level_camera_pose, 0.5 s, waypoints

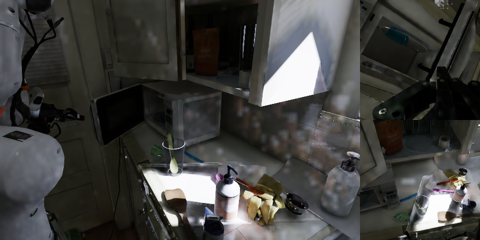R -443 311 820, 60 43 67, -79 43 44, 0. Camera 511, -1 38 93, 100 3 0
R389578455560543567421543544000

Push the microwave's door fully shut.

R384580485566547559425544549000
